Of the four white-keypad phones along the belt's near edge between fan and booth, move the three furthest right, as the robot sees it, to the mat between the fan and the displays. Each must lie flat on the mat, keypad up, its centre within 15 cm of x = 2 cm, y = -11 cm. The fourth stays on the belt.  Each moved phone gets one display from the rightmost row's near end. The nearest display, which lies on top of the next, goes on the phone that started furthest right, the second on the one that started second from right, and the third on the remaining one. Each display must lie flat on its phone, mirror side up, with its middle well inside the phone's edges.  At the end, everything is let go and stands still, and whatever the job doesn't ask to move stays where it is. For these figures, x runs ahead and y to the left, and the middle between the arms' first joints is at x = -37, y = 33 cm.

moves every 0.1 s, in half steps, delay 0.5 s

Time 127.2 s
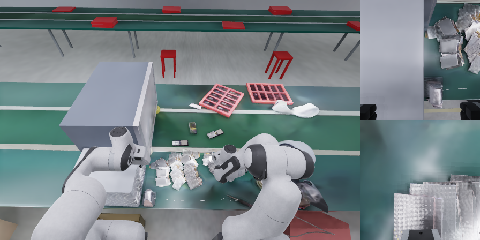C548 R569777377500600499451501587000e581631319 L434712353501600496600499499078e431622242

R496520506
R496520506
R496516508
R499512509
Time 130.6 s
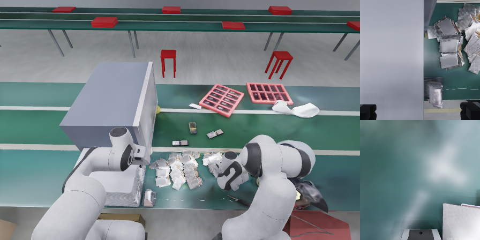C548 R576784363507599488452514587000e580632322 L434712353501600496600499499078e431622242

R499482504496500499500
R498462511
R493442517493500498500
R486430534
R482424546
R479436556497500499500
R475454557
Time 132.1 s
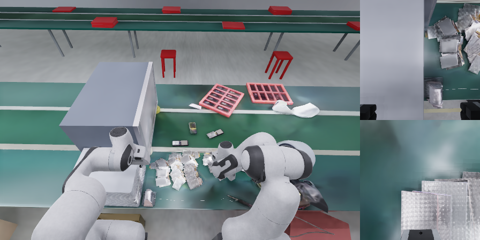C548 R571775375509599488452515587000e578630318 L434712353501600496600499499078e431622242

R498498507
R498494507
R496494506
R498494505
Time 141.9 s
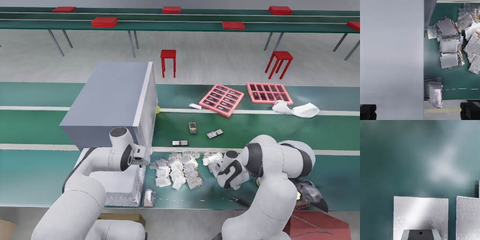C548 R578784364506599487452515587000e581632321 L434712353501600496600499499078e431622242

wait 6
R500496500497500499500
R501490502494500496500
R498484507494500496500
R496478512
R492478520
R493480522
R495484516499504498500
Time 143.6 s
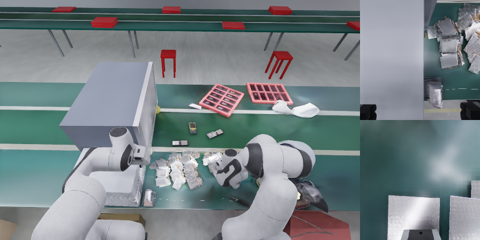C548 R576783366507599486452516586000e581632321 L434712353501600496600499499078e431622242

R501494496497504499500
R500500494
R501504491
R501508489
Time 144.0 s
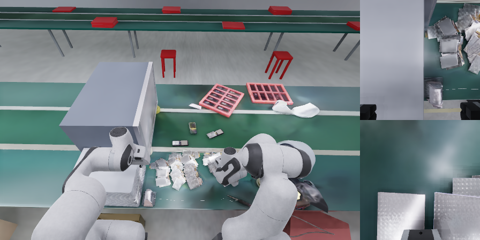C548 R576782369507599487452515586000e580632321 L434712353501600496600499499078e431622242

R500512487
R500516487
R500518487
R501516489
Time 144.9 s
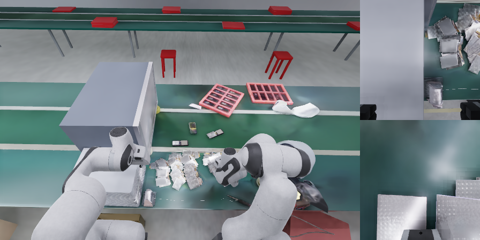C548 R575783368507599486452516586000e580633322 L434712353501600496600499499078e431622242

R499506498
R499504498
hold
hold
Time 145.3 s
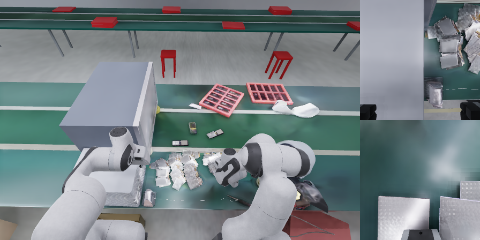C548 R576784367507599485452517586000e580633322 L434712353501600496600499499078e431622242

hold
R501502491
R506500485
R507500478
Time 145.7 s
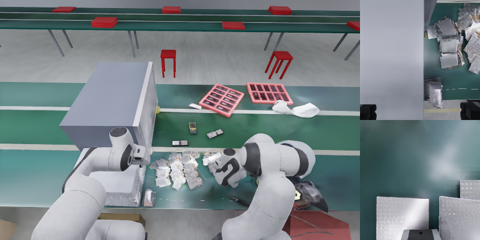C548 R576784367508599485453517587000e579633323 L434712353501600496600499499078e431622242

R509500471
R514500466
R515500459
R517500452
R520500447
R522500440493500498500
R524500435493500498500
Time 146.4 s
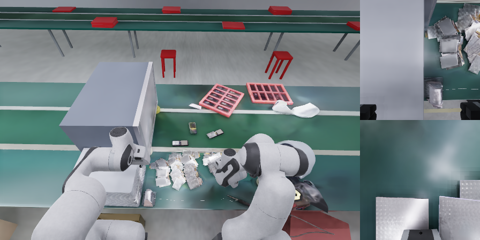C548 R576784367507599487453515587000e579633323 L434712353501600496600499499078e431622242

R522500435491500499500
R522500433491500499500
R522500433491500499500
R520500436491498499500
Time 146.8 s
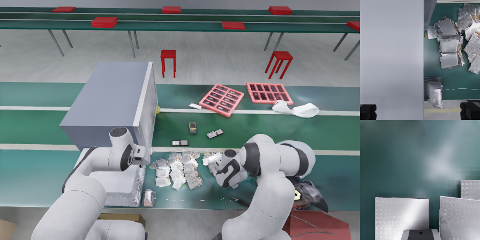C548 R576784367507599489453513587000e579633323 L434712353501600496600499499078e431622242

R520500434491498499500
R519500432491498499500
R520500434491498499500
R517500439491500499500
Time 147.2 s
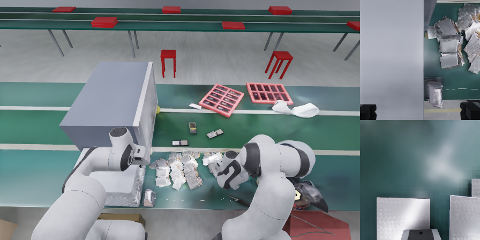C548 R577784365506599489454513588000e580633322 L434712353501600496600499499078e431622242

R514500442491500499500
R512500447491498499500
R512500449491498499500
R510500450493498498500
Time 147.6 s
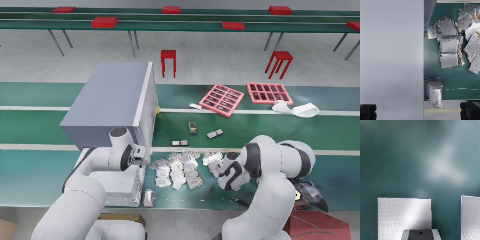C548 R578784363507599489454513588000e580632321 L434712353501600496600499499078e431622242

R510500450493498498500
R511500452493500498500
R511500452491500499500
R511500452491500499500
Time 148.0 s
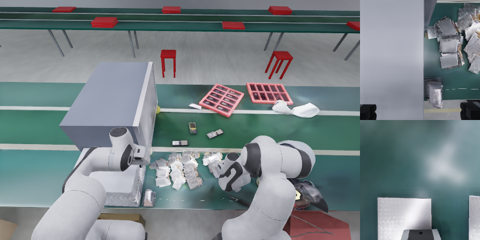C548 R579784362507599489454513588000e580632321 L434712353501600496600499499078e431622242

R511500452491500499500
R504494475496500499500
R500486500499500503500
R502476495502500506500
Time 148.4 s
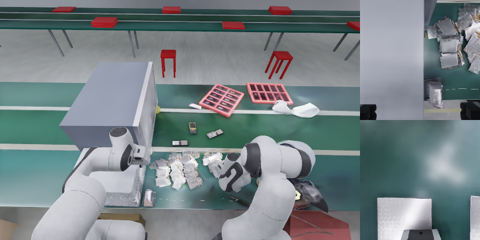C548 R579784362507599489453512588000e580632321 L434712353501600496600499499078e431622242

R504464492506500506500
R507462485511498507540
R511462477513496508540
R512468468513496508540
R515474465513496508534
R515482470510496505519
R513488476507494502509
R509490482504494501500
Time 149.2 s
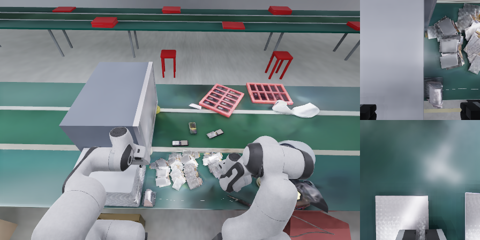C548 R579783362504600492454509588019e582632320 L434712353501600496600499499078e431622242

R504492488502494499500
R499492490502492499500
R499492490500492500500
R499492490500494500500
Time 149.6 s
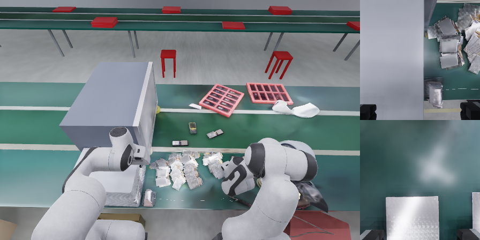C548 R580783360500600498455502589065e583631319 L434712353501600496600499499078e431622242

R501492489
R501492489
R501492489
R502492493
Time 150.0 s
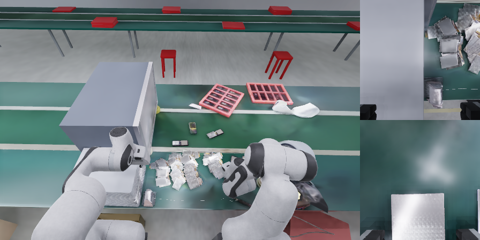C548 R581783359500600499455501589063e583631319 L434712353501600496600499499078e431622242

R502492495
R504490499
R504490501
R504492501
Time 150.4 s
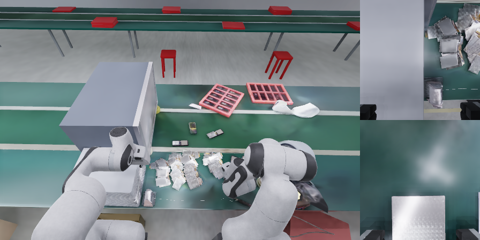C548 R581783359500600498454501589063e583631319 L434712353501600496600499499078e431622242

R502494499
hold
hold
hold
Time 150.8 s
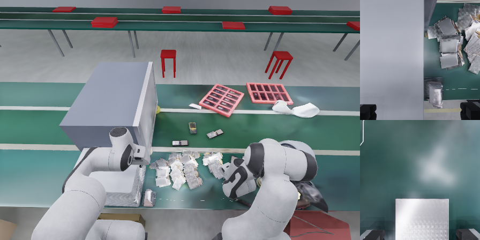C548 R581783358500600498452502588063e583631319 L434712353501600496600499499078e431622242

hold
hold
hold
hold
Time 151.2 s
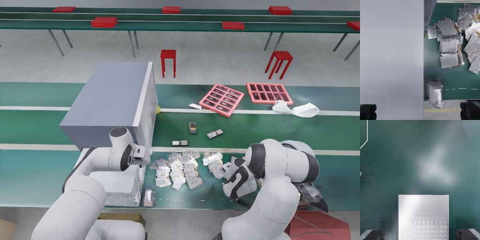C548 R581782358500600499453501588063e583630318 L434712353501600496600499499078e431622242

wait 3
R500504506
R499506511
R499510511
R499514511
R502518512
R502520512
R502524512
R502526512
R502528512
R502530512
R500528513
R500526513
R501524515
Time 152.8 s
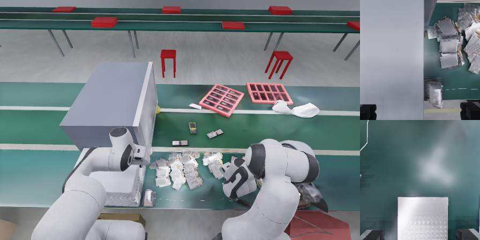C548 R581782358500600499452501588063e583630318 L434712353501600496600499499078e431622242

R503522514
R503522514
R502520512
R499518509
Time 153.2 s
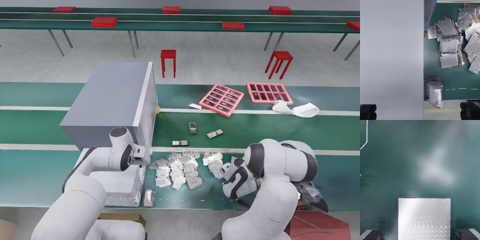C548 R581782357500600498452501588063e582631319 L434712353501600496600499499078e431622242

R498510505
R499508503
R499508503
R499508503500502500495
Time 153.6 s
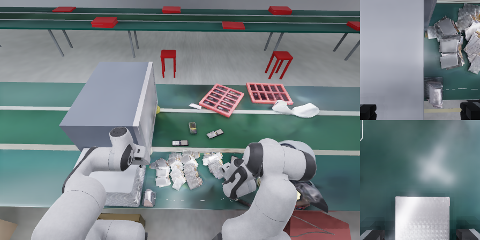C548 R581784358500600499452501588063e582632320 L434712353501600496600499499078e431622242

R499508503500502500495
R499506503500502500495
R501506497498502501496
R501506497
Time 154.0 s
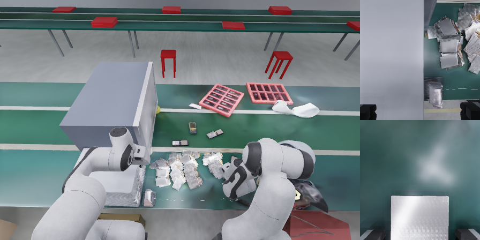C548 R581785359500600499452501588062e582633322 L434712353501600496600499499078e431622242

R501506497
R501506496498502501495
R501506496498502501495
R501506496498502501495
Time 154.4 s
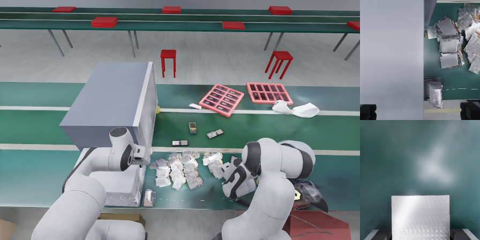C548 R581785359500600500452500588052e582633322 L434712353501600496600499499078e431622242

R501506496498502501507
R501506496
R501506496
R501506496
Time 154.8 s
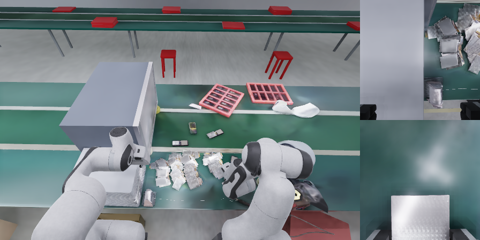C548 R581785360500600500452500588049e582633322 L434712353501600496600499499078e431622242

R501506496
R501506496
R501506496
R501506496
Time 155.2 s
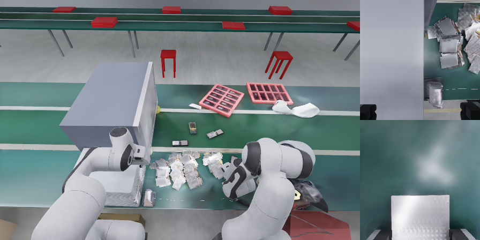C548 R581785360500600500452500588049e582633322 L434712353501600496600499499078e431622242

R501506496
R501506496
R501494497
R500482500
R502460506498498501500
R506440513498494501500
R518424528497484499500
R535412541499476496500
R550422559500464494500
R558440571498456494500
R559460585498448494500
R558474596497444497500
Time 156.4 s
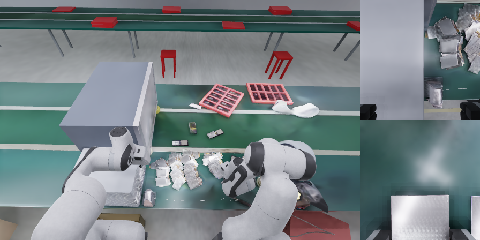C548 R579783361498600500451499587049e584632320 L434712353501600496600499499078e431622242

R555486604496442499500
R552496609494442502500
R545504601493448504500
R542508591493452504500
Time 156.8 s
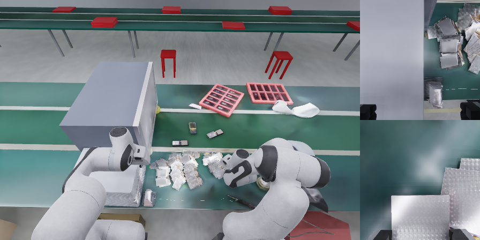C548 R585775372500600501436499577049e589629314 L434712353501600496600499499078e431622242

R530514568493464504500
R523518549495472504500
R514522527494480502500
R508524512496486501500
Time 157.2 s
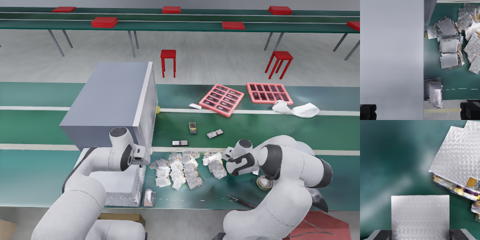C548 R593772388502600502417501555049e594632316 L434712353501600496600499499078e431622242

R507516502496490499500
R508510499497492499500
R508504497497494499500
R508500497499494498500
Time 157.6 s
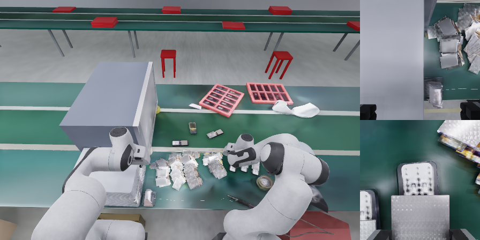C548 R597776398500600501409500541049e600639322 L434712353501600496600499499078e431622242

R505498496499494498500
R504498494501494497500
R504498494
R503502490
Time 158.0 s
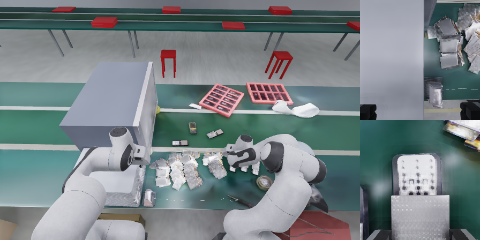C548 R597781399499600500408499538049e602643325 L434712353501600496600499499078e431622242

R503502490
R503502490
R503502490
R503502490
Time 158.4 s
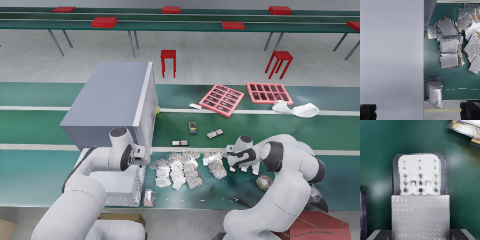C548 R598782399499600499407499537049e603643326 L434712353501600496600499499078e431622242

R503502490
R503502490
R503502490
R503502490
R501500496499498498514
R500498500499498498508
R500486500
R501470504
R508440506
R515414506
R526384502
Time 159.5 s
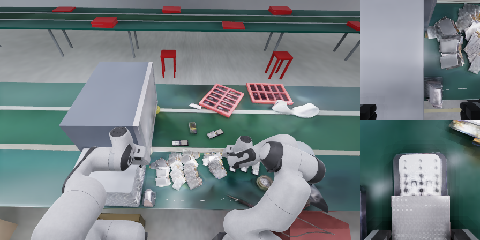C548 R598783398499600499407500537057e602644326 L434712353501600496600499499078e431622242

R537360496
R545354491497498499511
R548358486497496499511
R540386480496496499507
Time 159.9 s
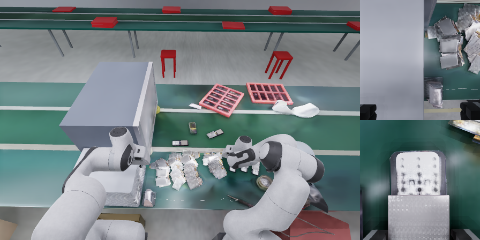C548 R597783400499600500407499537054e602643326 L434712353501600496600499499078e431622242

R529412475494496500500
R516442471494496500500
R504460473494496500500
R497470473494496502500
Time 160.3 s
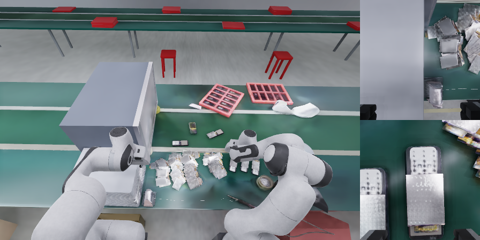C548 R602769403499600502407499537062e602638320 L434712353501600496600499499078e431622242

R495472474494496502500
R495472474494498502500
R495472474494498502500
R496472476
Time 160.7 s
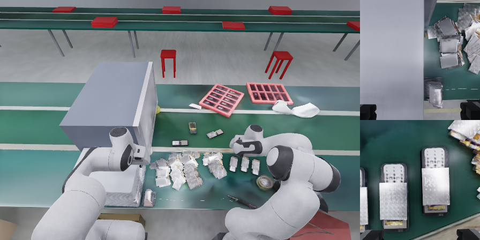C548 R608760404500600502407500537065e601633314 L434712353501600496600499499078e431622242

R500474481
R501482485
R501490489
R501498496
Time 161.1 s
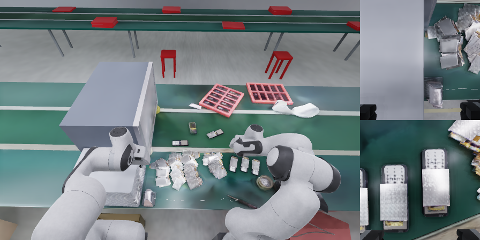C548 R607759403499600501407499537065e600633314 L434712353501600496600499499078e431622242

hold
R499506504
R500506506
R500506506
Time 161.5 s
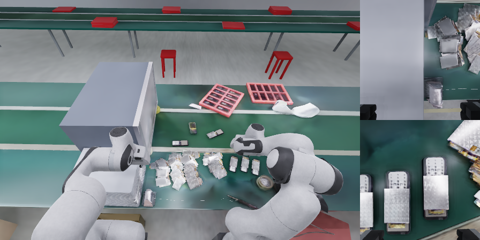C548 R607756401500600500407500536065e599630311 L434712353501600496600499499078e431622242

R500506506
R500506506
R500506506
R500506506
R500506506
R500506506
R500504506
R501504508
R503502508
R502500506
R502500506
hold
